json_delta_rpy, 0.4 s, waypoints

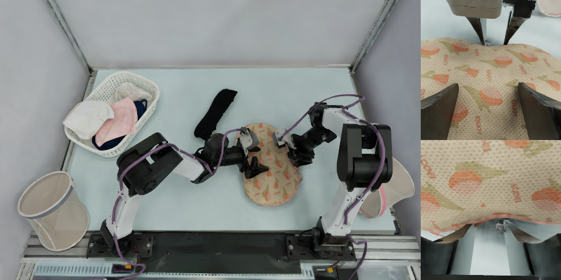R 297 -260 25, -12 52 -85, 99 10 -7, 38. L 282 -142 69, 24 -96 -18, -96 -26 10, 78. Camera -174 1 963, 51 3 -86, 2 -100 -2

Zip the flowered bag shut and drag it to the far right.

{"right": {"position": {"x": 12.5, "y": 6.3, "z": 1.8}, "rotation": {"roll": 1.0, "pitch": -3.6, "yaw": 0.5}}, "left": {"position": {"x": -6.0, "y": 9.9, "z": -27.3}, "rotation": {"roll": 4.6, "pitch": 2.0, "yaw": 0.4}, "grip": 0.89}}
